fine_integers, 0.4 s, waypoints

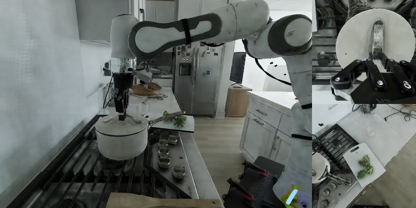R 542 442 189, 3 4 -100, -69 73 0, 22. Camera 51 754 421, 67 -68 -30, -70 -71 2
54196,44189,18909,-11479,28784,329,2245

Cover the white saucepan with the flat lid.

54198,44106,18747,-11490,28832,292,626
